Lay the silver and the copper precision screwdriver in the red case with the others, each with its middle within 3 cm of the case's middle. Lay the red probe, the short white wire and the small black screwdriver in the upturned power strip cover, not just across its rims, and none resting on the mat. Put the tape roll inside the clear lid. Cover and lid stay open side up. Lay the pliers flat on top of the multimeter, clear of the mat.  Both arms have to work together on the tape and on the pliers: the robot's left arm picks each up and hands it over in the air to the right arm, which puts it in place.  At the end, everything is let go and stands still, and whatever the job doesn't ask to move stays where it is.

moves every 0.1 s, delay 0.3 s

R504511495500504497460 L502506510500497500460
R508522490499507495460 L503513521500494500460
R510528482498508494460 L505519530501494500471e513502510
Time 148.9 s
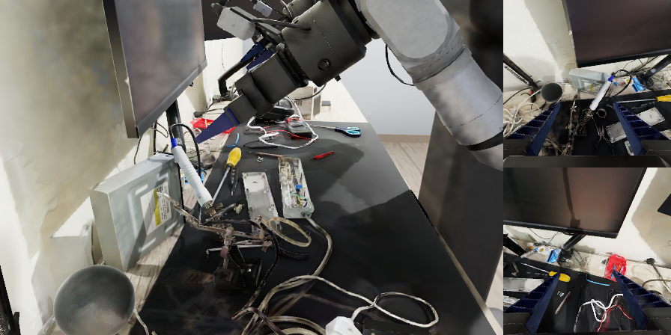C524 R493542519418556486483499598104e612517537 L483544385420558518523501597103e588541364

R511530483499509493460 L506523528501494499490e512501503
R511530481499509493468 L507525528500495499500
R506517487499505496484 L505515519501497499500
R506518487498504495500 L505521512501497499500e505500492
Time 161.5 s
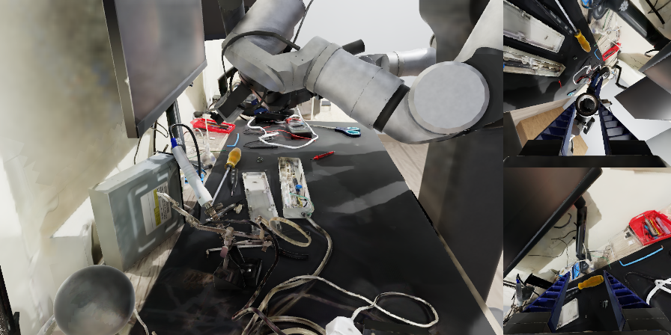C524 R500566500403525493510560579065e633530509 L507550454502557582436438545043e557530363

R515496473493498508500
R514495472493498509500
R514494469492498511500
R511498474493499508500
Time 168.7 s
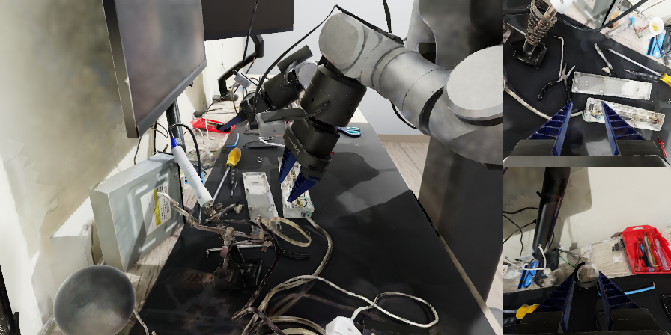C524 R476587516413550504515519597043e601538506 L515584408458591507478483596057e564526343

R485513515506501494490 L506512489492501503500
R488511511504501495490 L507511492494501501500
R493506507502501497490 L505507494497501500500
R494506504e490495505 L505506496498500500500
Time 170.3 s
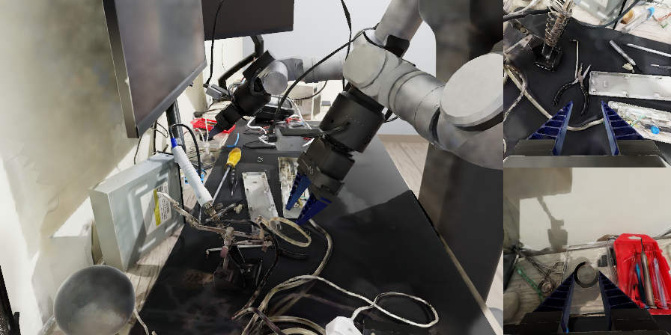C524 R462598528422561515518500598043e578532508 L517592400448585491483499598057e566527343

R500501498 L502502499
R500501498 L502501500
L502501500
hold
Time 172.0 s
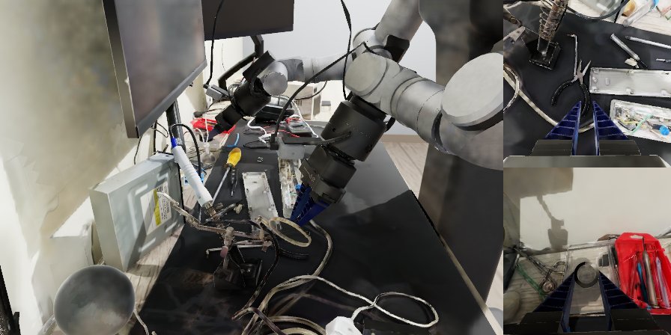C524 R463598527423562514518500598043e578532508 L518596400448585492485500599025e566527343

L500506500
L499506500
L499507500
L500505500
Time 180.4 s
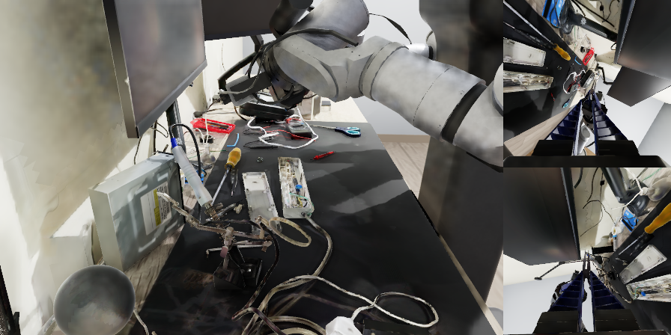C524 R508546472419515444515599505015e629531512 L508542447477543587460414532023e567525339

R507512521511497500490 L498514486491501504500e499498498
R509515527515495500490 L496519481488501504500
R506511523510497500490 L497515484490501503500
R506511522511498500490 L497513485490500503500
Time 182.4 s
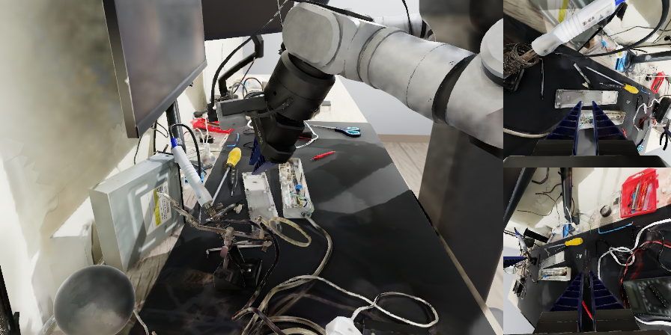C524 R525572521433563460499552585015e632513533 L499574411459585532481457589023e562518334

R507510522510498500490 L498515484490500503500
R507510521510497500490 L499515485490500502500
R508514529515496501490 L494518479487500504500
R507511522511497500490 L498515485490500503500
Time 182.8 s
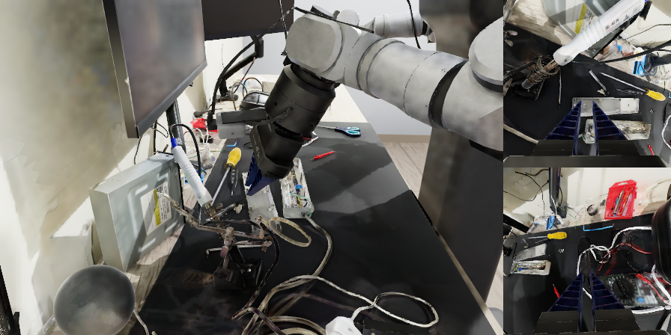C524 R528577531435569469494536593015e633511535 L497581404455587519484471594023e562519335

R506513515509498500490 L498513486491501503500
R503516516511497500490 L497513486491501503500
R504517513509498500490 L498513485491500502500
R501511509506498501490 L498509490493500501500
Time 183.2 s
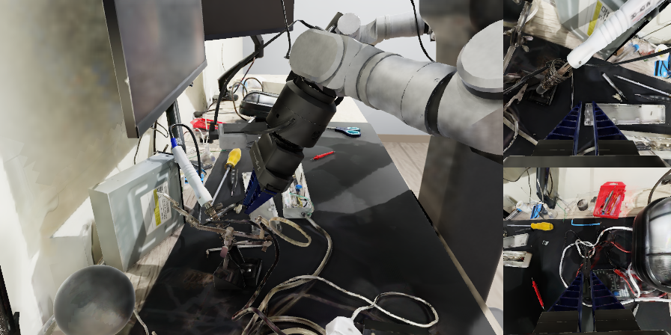C524 R531582541436574478489519598015e634510535 L496586397450587506485484598023e561520337

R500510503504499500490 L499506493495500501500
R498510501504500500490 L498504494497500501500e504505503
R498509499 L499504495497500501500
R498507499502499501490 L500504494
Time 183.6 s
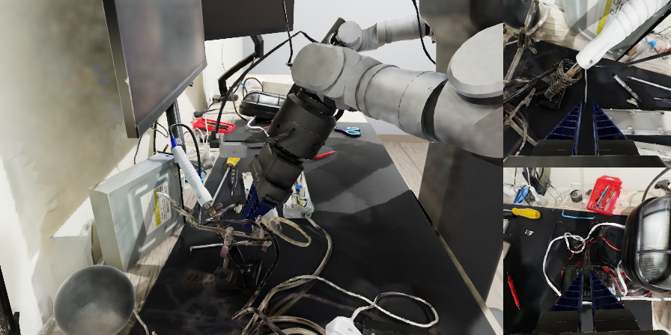C524 R532588545437576485485507599015e634511534 L495591393448585497486494599023e561521338

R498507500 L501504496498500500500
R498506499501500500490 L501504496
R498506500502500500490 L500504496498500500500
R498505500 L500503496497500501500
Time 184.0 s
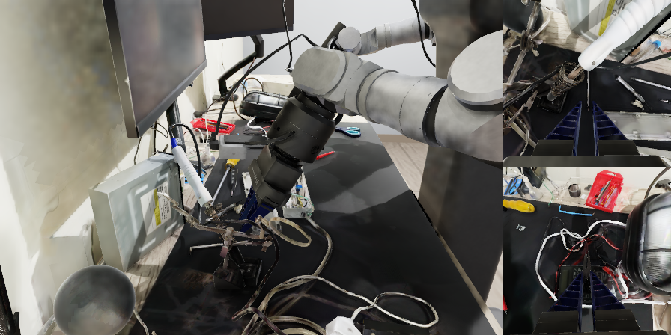C524 R532591546437576488484503599015e633513533 L494592391446584495486497599023e562523339

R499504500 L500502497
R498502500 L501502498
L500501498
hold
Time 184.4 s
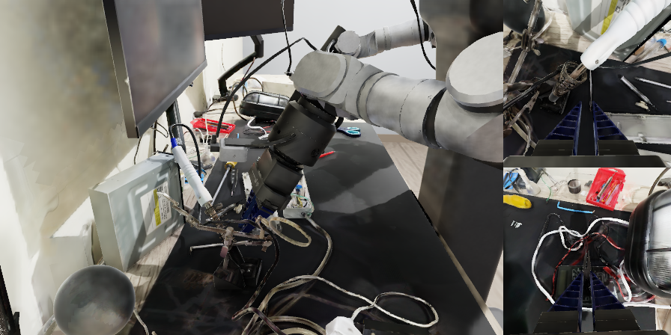C524 R531594546437577489484501599015e632514533 L494593390446584493487500599023e562523340

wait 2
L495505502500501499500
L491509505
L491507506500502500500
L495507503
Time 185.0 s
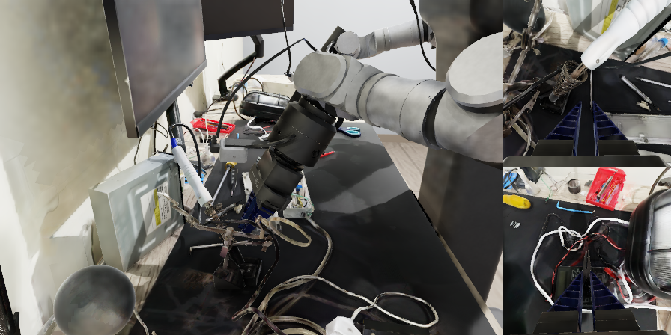C524 R531594546437577489484501599015e632514532 L494593390446584492487500599023e562523340

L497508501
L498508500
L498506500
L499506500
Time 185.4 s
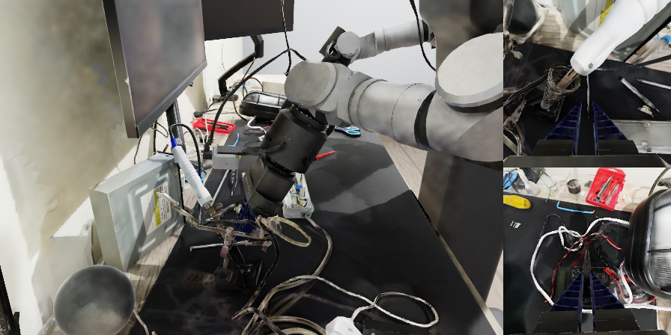C524 R531594546437577489484501599015e632514532 L491597392446584494488500599023e561524342

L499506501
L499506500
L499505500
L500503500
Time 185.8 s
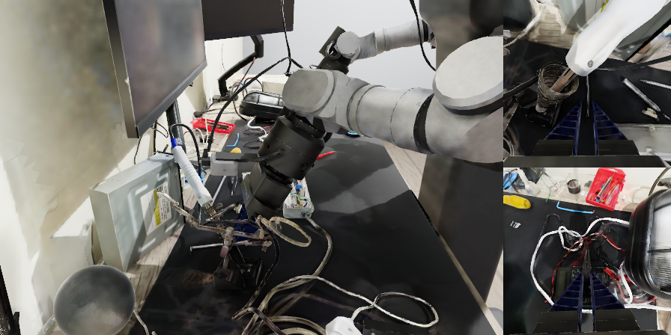C524 R531594546437577489484501599015e632514532 L490599392446584494488500599023e561524343

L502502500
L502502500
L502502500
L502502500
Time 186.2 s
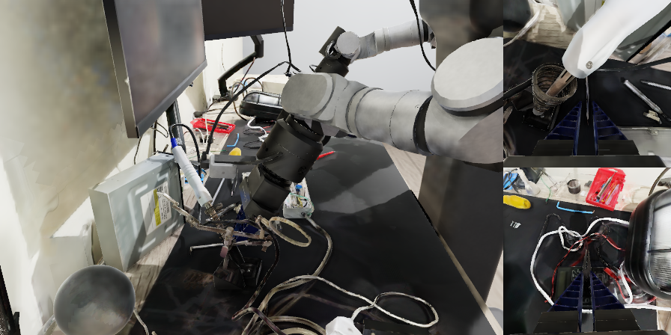C524 R531594546437577489484501599015e632514532 L489600392446584494489500599023e561525343

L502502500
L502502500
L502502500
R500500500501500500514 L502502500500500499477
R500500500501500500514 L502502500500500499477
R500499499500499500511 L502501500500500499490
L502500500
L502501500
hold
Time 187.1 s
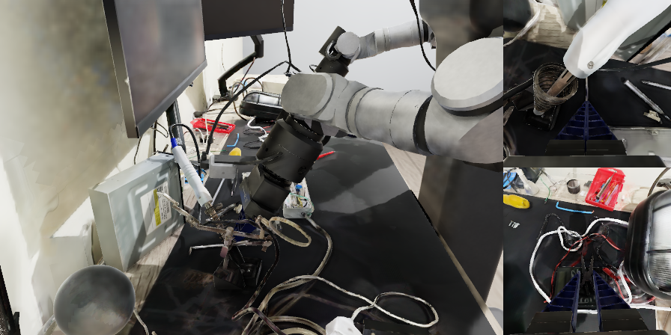C524 R531594546436576489484500599027e632514532 L489600392446584494488500599003e561525343

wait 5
R501496500 L509491502
R502492500 L517481503500501500498
R503489499 L524480508501506501498
R503489497 L529486511501509501498
R503489496500499499500 L533489512500510500498
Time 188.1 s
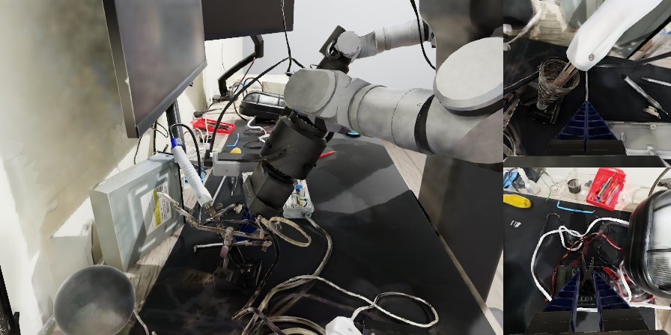C524 R531593546437577489483500599027e633513533 L492598392447584493489501599003e562524342

R502492497 L520492508500507500498
R503496492502497499500 L518493510500509500498
R505499485502495497500 L525491514500513501498
R504499484501495497500 L524492515501512501498e511501493
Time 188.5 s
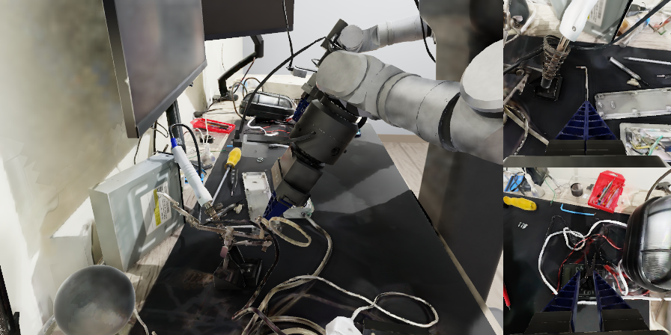C524 R533589545438577489483501599027e634511533 L503593395446584499499500600003e565523337

R505500482502494497500 L513494518501514500498e504500497
R507502478502493495500 L506495522500517500498
R507502475502493495500 L498495524500518501498
R506501476502493496500 L493497526501518501498
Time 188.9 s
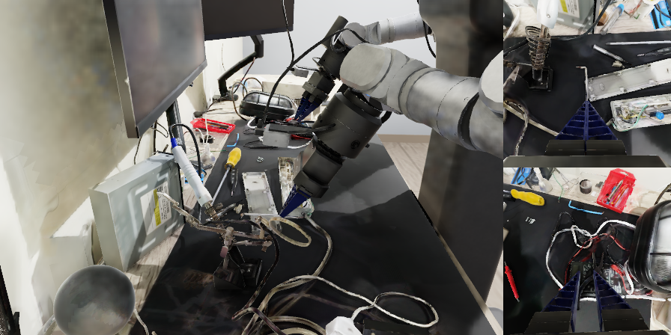C524 R534588541441580487478499597027e635510534 L512590400446584507514501599003e569522334

R506501475502492495500 L490498524500518501498
R506501475502492495500 L491498523500518501498
R505500475502492496500 L490498523500518501498
R506501475502493496500 L490498523500518501498
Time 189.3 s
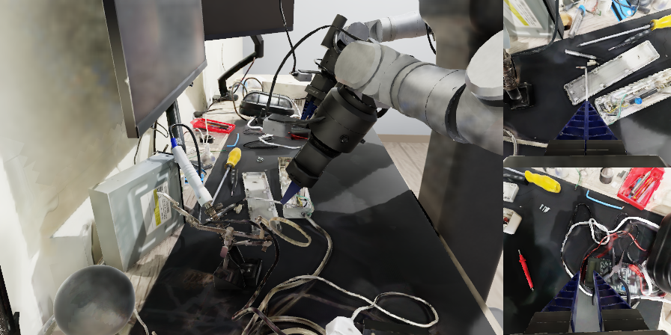C524 R538590532448584485468498595027e635509535 L514589410451584521540500592002e565520334

R505501475502493495500 L490498523500518502498
R506501475502492495500 L490498523500518501498
R505500475502492496500 L490498524500518501498
R506501475502492496500 L489497524501518502498e483493513
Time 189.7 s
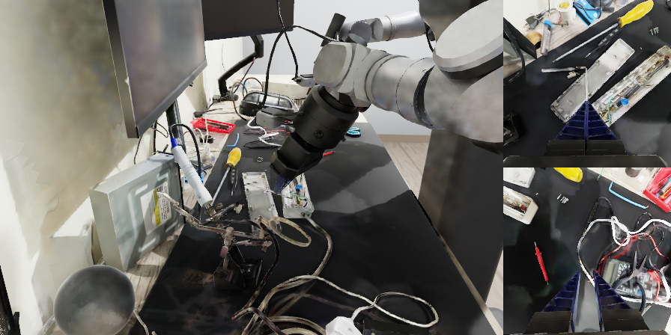C524 R542591521458589483457497590027e632510536 L511589421460584536567500575002e556516337

R505501475502492496500 L491499523500518501498
R506501476502493495500 L490499523500518501498
R505500475502493495500 L489497524500518501498
R505500475502492496500 L489498523500518501498
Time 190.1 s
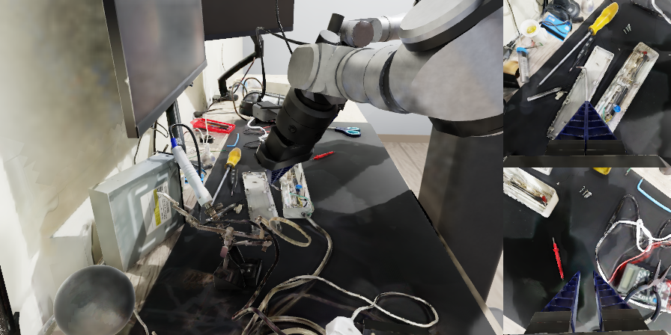C524 R545592511467593482447498585027e628512537 L509589431472584546585500553002e549512341

R504501478501493497500 L490505519500516501498
R503501483501496497500 L492511513500513501498
R501500488501497498500 L494512509500510501498
R500499492 L494506504500505501498
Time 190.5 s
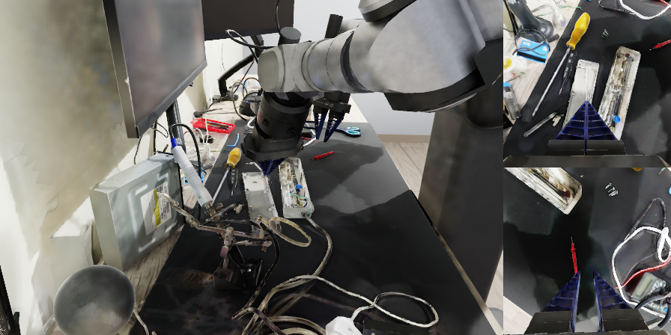C524 R548592502476595483438499579027e622515536 L507589441486584552596500527002e541508349

R500499495 L496506502500503501498
R500499495 L497507502500503501498
R500500495500499500500 L498507502500503500498
R499500496 L498506501
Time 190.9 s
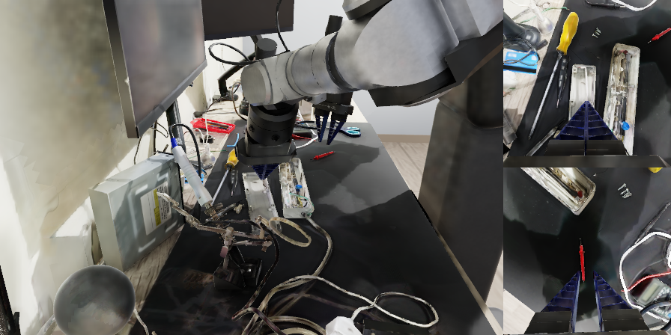C524 R549593499479596483435499576027e619516536 L505593444492584553599500515002e539509354

R499499496 L497505501500502501498e503506504
R499499496500499499500 L498505501
R500500496 L499506501500501500498
R499500496 L499505501500502500498
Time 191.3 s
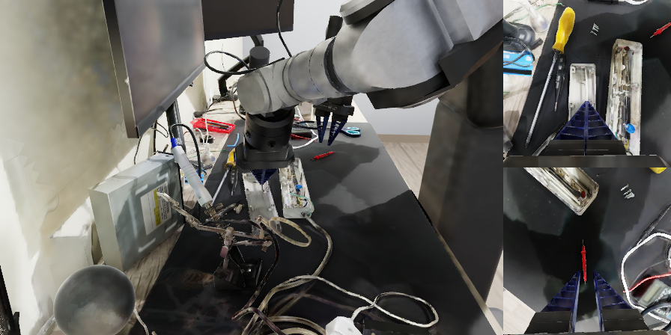C524 R549593498480596483435499576027e619517536 L505596445494584554599500510002e539510357

R500500497 L498503501
L497501500
R499500498 L498499501
R499500498 L498499501
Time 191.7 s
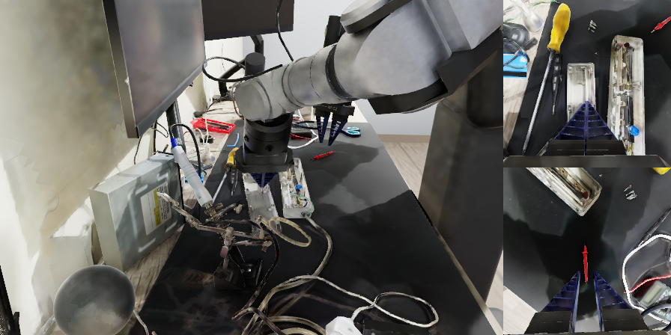C524 R550593497481597483434500575027e618517535 L505598445496584554600500507002e540512358

R499500498 L498499501
L499499501
hold
hold
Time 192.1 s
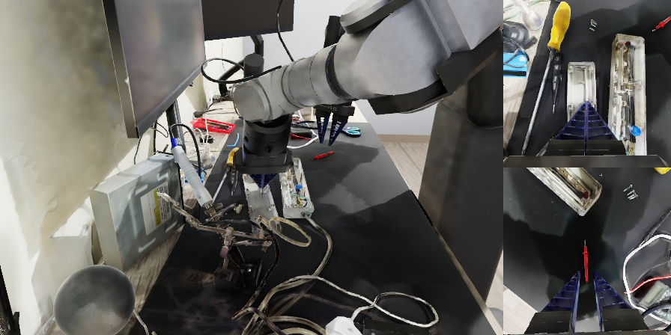C524 R550593497481597483434500575027e618517535 L505599445496584554600500507002e540512358

hold
R499506499
R499511499
R500512499499499500500
R500509499
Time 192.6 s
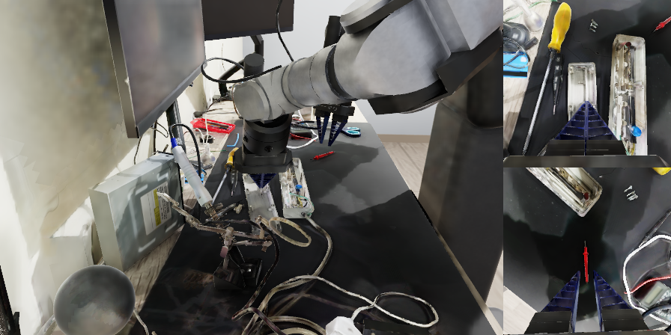C524 R549593496481597483434500575027e618518535 L505599445496584554600500507002e540512358

R501508499
R501508499
R500507499
R500507499
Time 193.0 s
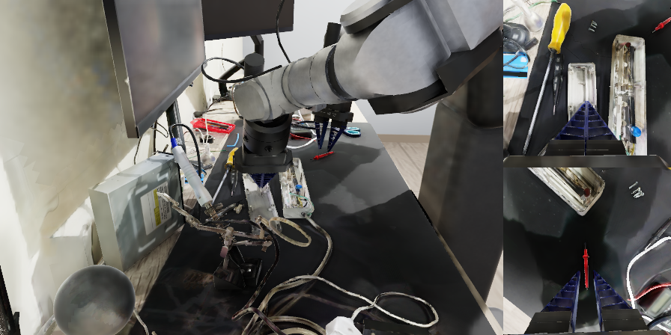C524 R549597496480596482434500575027e618519534 L505599445496584554600500507002e540512358

R499506499
R500503500
hold
hold
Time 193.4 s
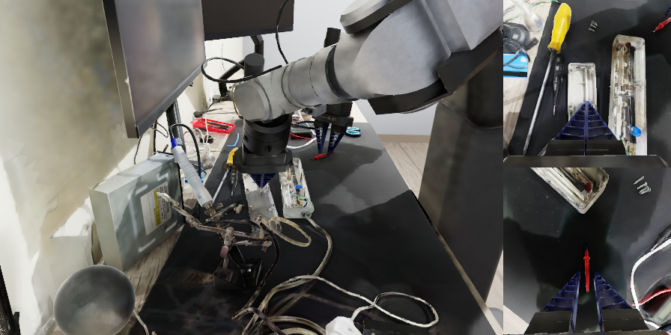C524 R549600495481597482434500575027e618520533 L505599445496584554600500507002e540512358

hold
R500500501500499500473 L500500500500500500514
R500501501500499500473 L500500500500500500511
R500501501500500500486 L500500500500500500507
R500500501500500500495
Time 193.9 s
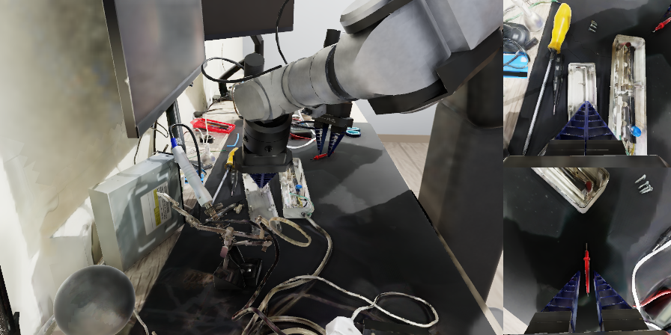C524 R549600495481596482433500575021e618520533 L505599445496584554600500507004e540512358

R500500500500500500495
R500500500500500500495
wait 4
R500487500500498500495 L500491493500499500500
R500474499500495500495 L501482487500497500500
R487476489501491501495 L505481479500496500500
R477485479500488501495 L510483476501495500500
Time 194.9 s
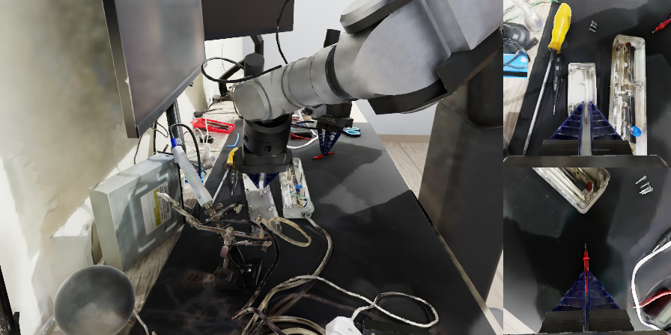C524 R549600495481596482433501574006e617520533 L505598445496584554600500508013e540511357

R473489473499487500495 L510485473500494500500
R485494486500492500495 L508491486
R484497485500492501495 L508491486501497500500
R480498478500490500495 L509489477501495500500
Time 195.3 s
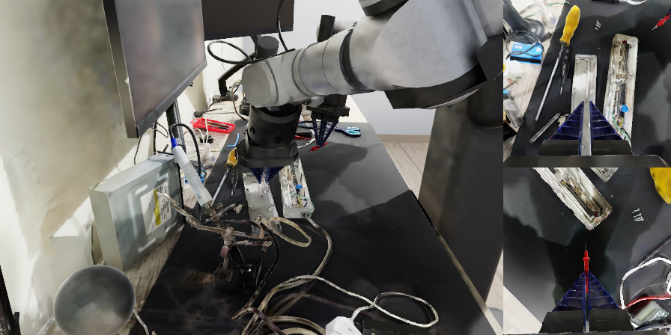C524 R543592490483597480423500564006e609520535 L506590435491584554599501516013e542507346

R473496473500488500495 L509487472500494500500
R483498483500492500495 L508491484500496500500
R483498483500492500495 L508491484501497500500e514497483
R479498477500489499495 L509489477501495500500e518494477
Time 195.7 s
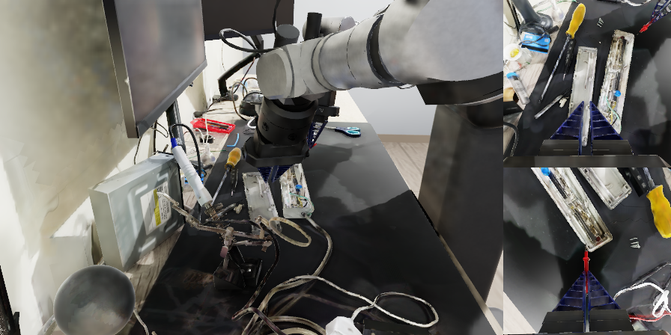C524 R535590482486597478415500553006e597522532 L509586427487584553597501523013e546503336

R473496473500488500495 L509488471500493500500
R483498483500492500495 L508491483500496500500
R483497483500492500495e475494491 L507491484500496500500
R478497478500489500495e468492486 L508488478501494500500
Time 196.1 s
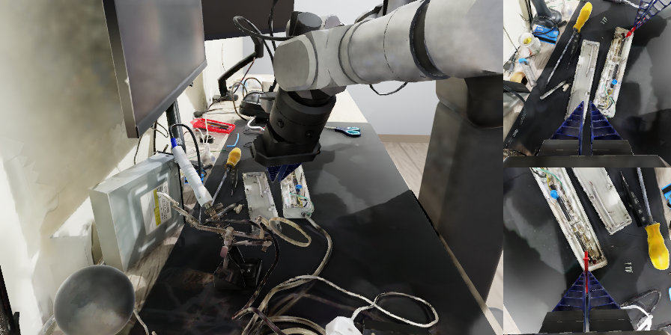C524 R526589474490597476408500540006e584523526 L512581417482583553595501531013e552500328

R473496474500487501495 L509487473501494500500
R483498483500492500495 L508491483500497500500
R483498482500493499495 L507491483500496500500
R478498477500489499495 L508488477501494500500
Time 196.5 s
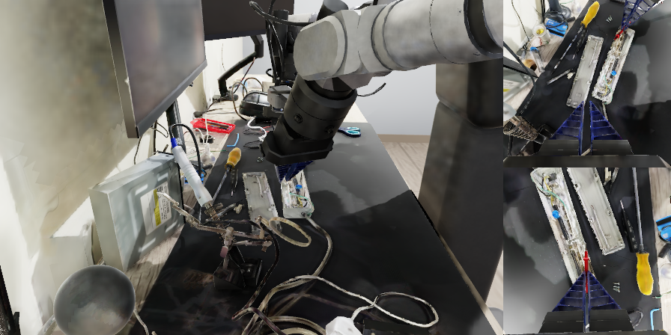C524 R518588466493597475403500526006e573521521 L514576408478583552592501538013e558494320

R474496474500488500495 L510488472500494500500
R483497484500493500495 L508492482500496499500
R486505485500493500495 L507491482500496499500
R485512483500491500495 L507489479500494500500
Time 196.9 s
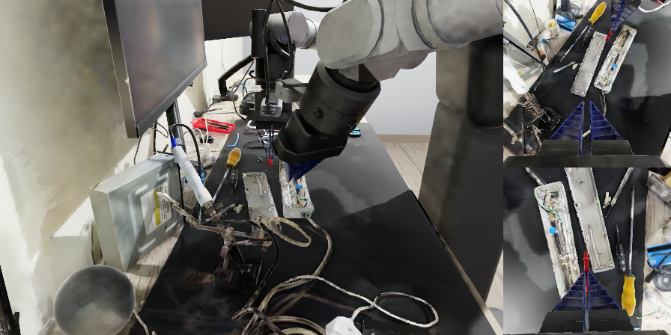C524 R509588458497597474401500512006e562519512 L517572399474582550589501545013e565485314

R486512483500492500495 L508490479500495500500
R488509487500494500495e486490485 L507492484501497500500
R493505492500496500495e489490493 L504496490
R497507497 L504498493500498500500
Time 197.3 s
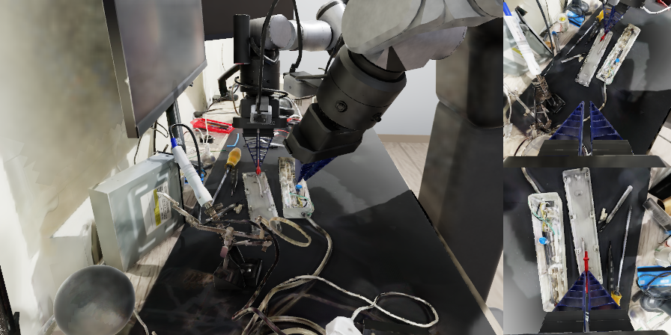C524 R503590452500597474400500501006e556517505 L519568391470582548586501551013e570476310

R501510498 L503497493
R501510498500499499495 L503497493500498499500
R501509498 L502497494
R501506498500499500495 L502498495
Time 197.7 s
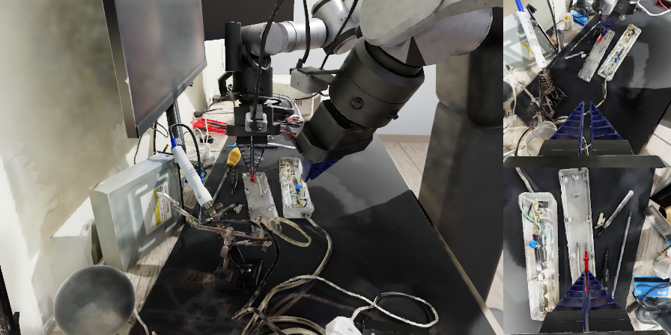C524 R500593448501597474400500495006e552514501 L521565386468582548584501555013e574469309

R501505497e497495502 L502499495500499500500
R501506498e496494502 L503499496
R499506501500499500495 L503499496
R500505500 L502499497500499500500
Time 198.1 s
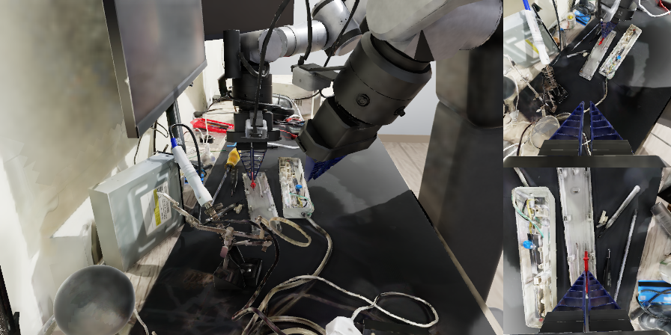C524 R500596448502597474400500494006e552515499 L522564384468582547583500556013e575466309

R500502499 L501500498
R501500497
R501500497
R501500497
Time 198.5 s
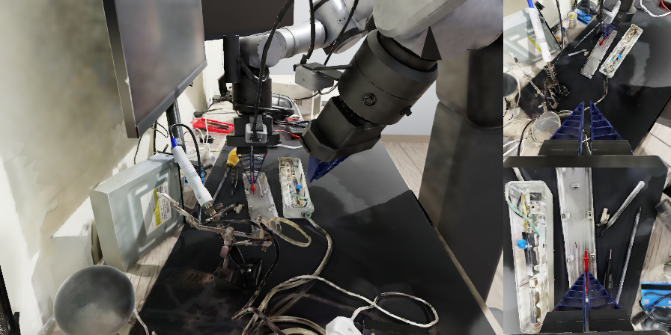C524 R500599449502597474400500494006e551513499 L523563382467582547582500557013e576463309

R501499497
hold
hold
hold
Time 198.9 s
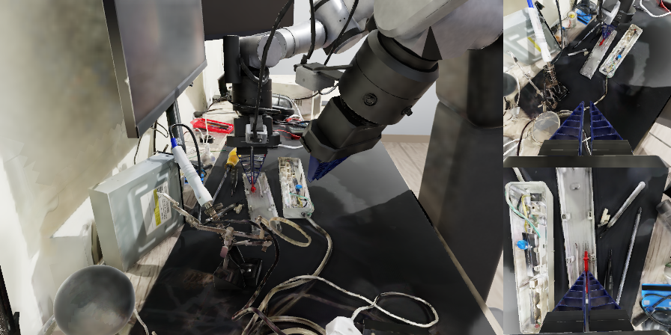C524 R500599448502596474400501493006e551514499 L523563382467582547582500557013e576463309

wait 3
R500499500501499500514
R500498501501499500512
R499492502500501501508
R499486503500501502500
R490487504500502504500
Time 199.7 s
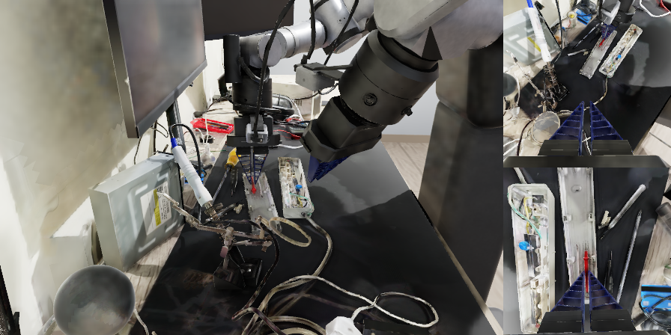C524 R500598447503597474400501492013e551513499 L523563382467582547582500557013e576463309

R483492503500502505500e494490504
R482494503501502504500e493489502
R486495505501502503500
R490497503500502502500
